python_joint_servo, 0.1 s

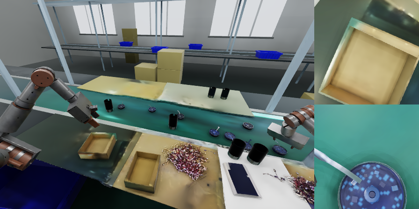R joints -76 27 94 -100 28 101 65, 657 -726 50, 30 -55 -78, -85 -53 5, 71. L joints -142 -62 114 -102 -64 109 13, 669 318 202, 15 -39 -91, -93 -36 0, 72. Torso joints 407. Base. Camera 146 0 618, 85 0 -52, 0 -100 0
right.servo_j([-1.325, 0.474, 1.642, -1.738, 0.491, 1.770, 1.142])
right.gripper.move(0.071)
left.servo_j([-2.476, -1.079, 1.991, -1.785, -1.118, 1.906, 0.219])
left.gripper.move(0.072)
torso.move(0.407)
base.move(0.000, 0.000, 0.000)

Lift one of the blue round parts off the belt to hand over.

right.servo_j([-1.347, 0.477, 1.645, -1.732, 0.488, 1.742, 1.144])
right.gripper.move(0.072)
